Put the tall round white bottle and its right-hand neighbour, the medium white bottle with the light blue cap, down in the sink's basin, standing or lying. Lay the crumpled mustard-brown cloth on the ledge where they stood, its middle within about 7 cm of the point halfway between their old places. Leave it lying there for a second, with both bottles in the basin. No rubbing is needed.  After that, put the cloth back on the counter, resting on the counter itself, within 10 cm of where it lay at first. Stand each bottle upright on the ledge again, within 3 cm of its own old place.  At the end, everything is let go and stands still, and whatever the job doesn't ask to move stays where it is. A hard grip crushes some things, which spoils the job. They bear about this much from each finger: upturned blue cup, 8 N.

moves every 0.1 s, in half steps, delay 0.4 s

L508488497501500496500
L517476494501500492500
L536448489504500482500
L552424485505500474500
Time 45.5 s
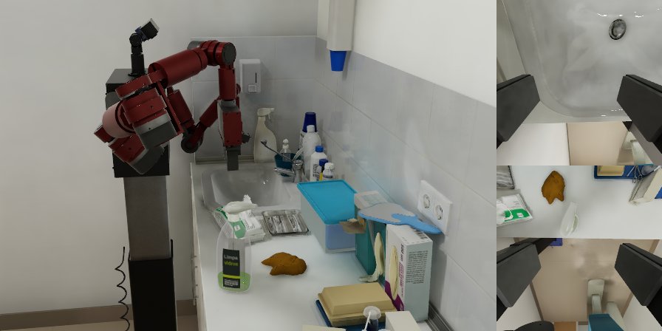C520 R483617564503600499515499401078e435560519 L483688799503600496513496401078e437666796

L563410480506500471500
L567404481506500469500
L573406479506500467500
L577410480506500467500
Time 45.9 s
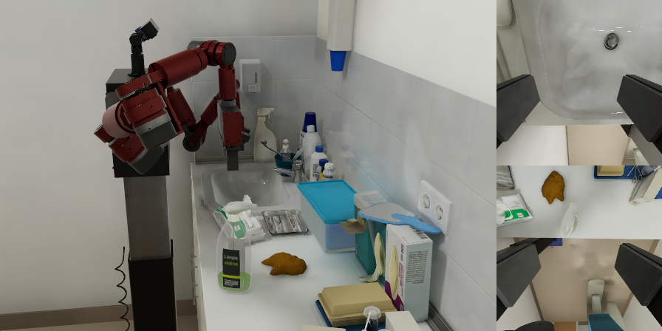C520 R483617564503600499515499401078e435560519 L490678797515599499513497401078e442662795

L585420481506500471500
L593428484506500472500
L601442487505500474500e526464487
L605454488505500476500e522468487
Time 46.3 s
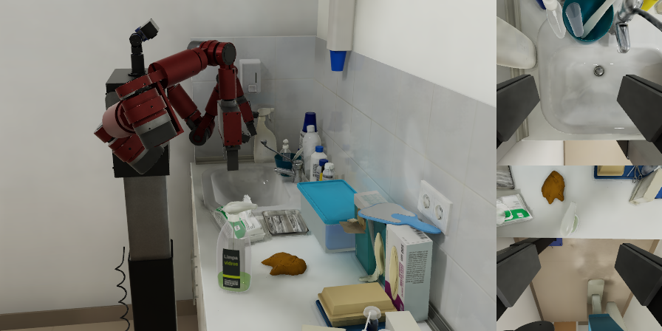C520 R483617564503600499515499401078e435560519 L505658793538592504513499401078e450653793

L605466488503500480500
L602474491502500482500
L583482495502500484500
L567486497502498488500
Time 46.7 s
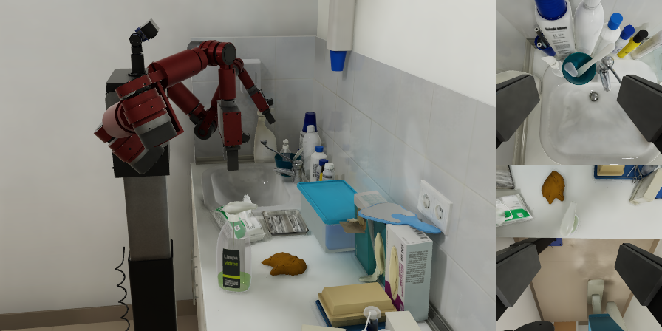C520 R483617564503600499515499401078e435560519 L527646790555583507513500401078e456646792

L545490498501498494500
L527492497501500496500
L512496498
hold
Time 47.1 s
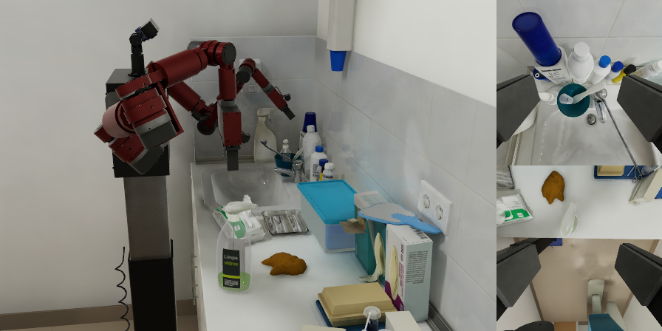C520 R483617564503600499515499401078e435560519 L544641788564576508513500401078e458641792

hold
hold
L510510501
L522518503
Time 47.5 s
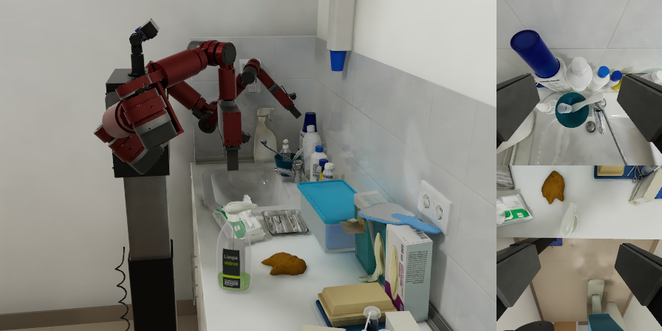C520 R483617564503600499515499401078e435560519 L549640788566574509513500401078e459639792

L542534505499500504486
L558548508499500506486
L555548509501500506489
L551548509501500504493
L540540505
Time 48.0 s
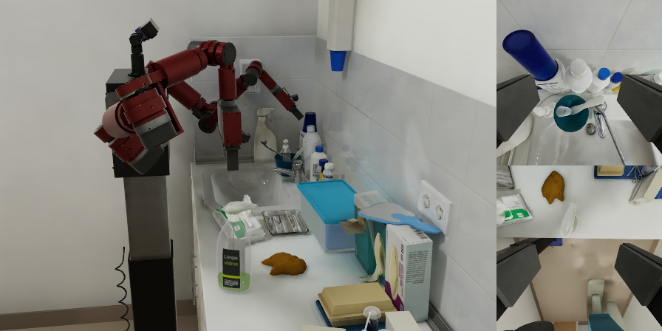C520 R483617564503600499515499401078e435560519 L554644788566575508513499401069e460637792

L528532504
L520524503
L514518502
L506508501500500500460
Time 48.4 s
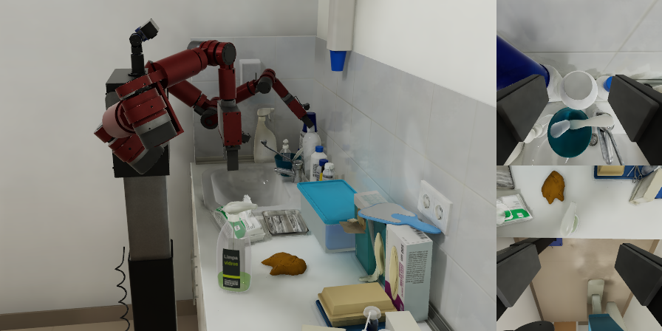C520 R483617564503600499515499401078e435560519 L565653790564576509513500401059e462634791

L500502500500500500460
L500500500500500500460
L500502500500500502469
L500502500500500500469
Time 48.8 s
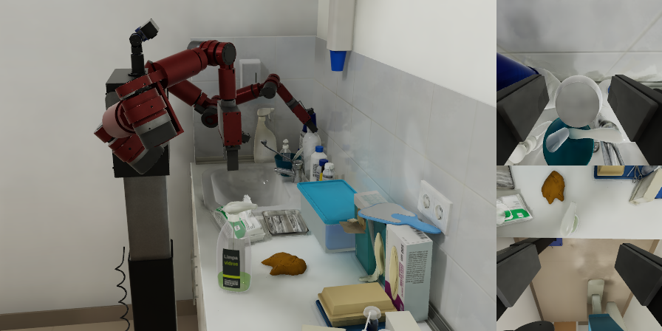C520 R483617564503600499515499401078e435560519 L568658790564576509513500401051e462632791

L500500500500500500469
hold
hold
hold
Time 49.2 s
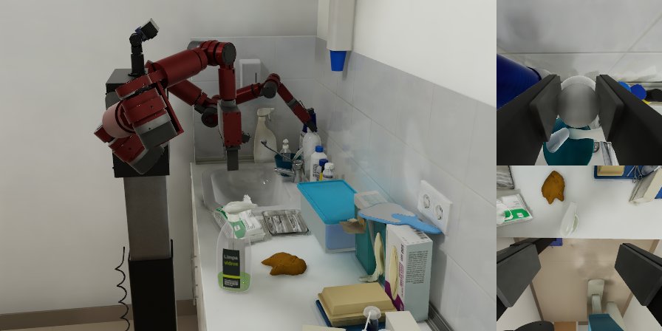C520 R483617564503600499515499401078e435560519 L569657790564576509513500401032e462632791

hold
L500486500
L500470500
L500442500
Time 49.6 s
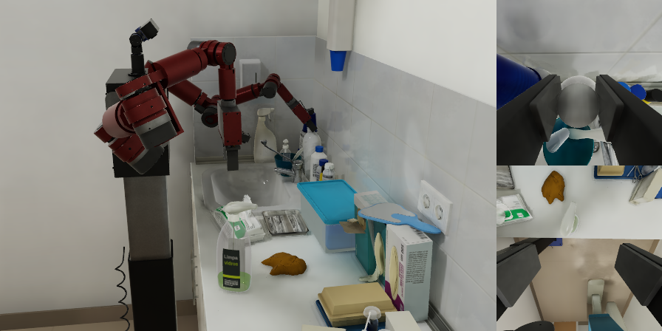C520 R483617564503600499515499401078e435560519 L569657790564576509513500401032e463631791

L500422500
L502394498
L502376498
L500380498
L496396497
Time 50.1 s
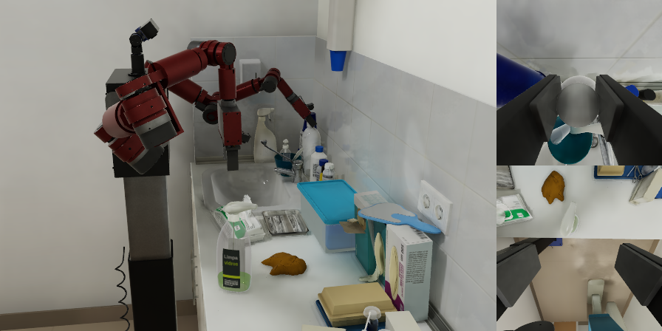C520 R483617564503600499515499401078e435560519 L568650790563577509513500401032e464626791

L478426495500504498490
L460448495500508498490
L430474493500514500490
L405488489500520502490
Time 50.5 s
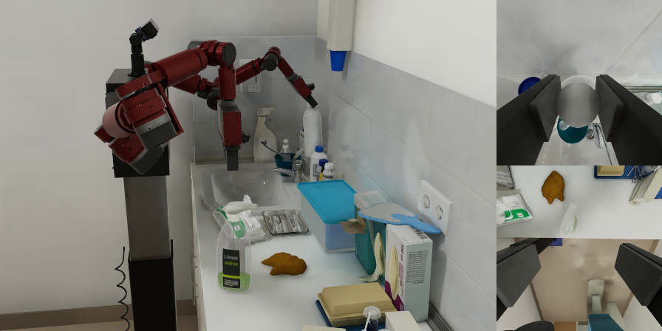C520 R483617564503600499515499401078e435560519 L567626790563577509513500401032e466612790

L393500484499530504490
L387504481499538504490
L400508481501546506490
L412512478503552508490
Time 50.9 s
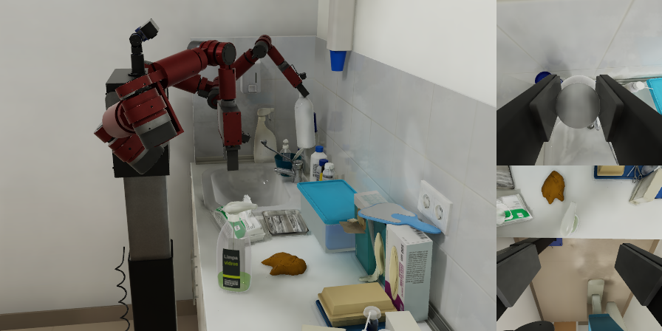C520 R483617564503600499515499401078e435560519 L552618788563578502503501400031e466614792

L428520480501548506490
L438532482501542506490
L452560484501534506490
L464582485501526504490
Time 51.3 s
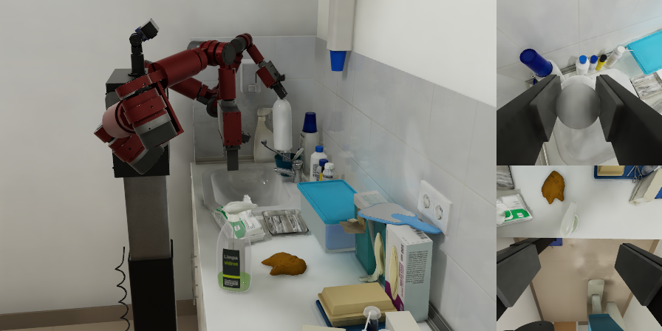C520 R483617564503600499515499401078e435560519 L533620783557581485473501404031e463624796

L474608486501518504490
L483622488502512502490
L483628488502508502490
L482630485502506502490
